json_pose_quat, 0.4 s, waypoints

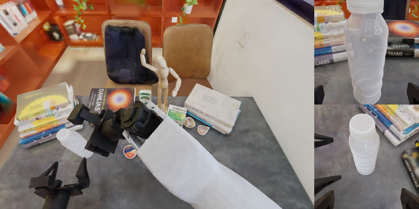R 470 155 206, 15 74 -65, 98 -20 1, 70. L 414 256 113, 98 10 -20, 10 -100 0, 89. Camera 286 -26 606, 60 -3 -80, -3 -100 1
{"right": {"position": [0.470, 0.155, 0.206], "rotation": [0.261, -0.702, -0.578, -0.324], "gripper": 0.070}, "left": {"position": [0.414, 0.256, 0.113], "rotation": [0.032, -0.773, -0.038, -0.632], "gripper": 0.089}}

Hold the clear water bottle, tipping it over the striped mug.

{"right": {"position": [0.464, 0.212, 0.237], "rotation": [0.255, -0.731, -0.525, -0.354], "gripper": 0.068}, "left": {"position": [0.411, 0.254, 0.088], "rotation": [0.044, -0.767, -0.045, -0.639]}}
